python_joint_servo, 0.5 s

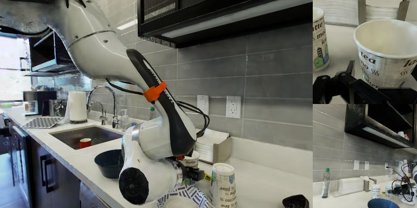R joints 2 18 -23 -138 138 125 24, 616 -118 60, 92 23 -33, 24 -97 -1, 82. Camera 110 -428 358, 74 67 -10, 67 -74 -1
arm.servo_j([0.044, 0.319, -0.394, -2.404, 2.412, 2.179, 0.416])
arm.gripper.move(0.082)

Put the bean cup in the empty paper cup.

arm.servo_j([0.061, 0.208, -0.402, -2.398, 2.344, 2.296, 0.480])
arm.gripper.move(0.078)
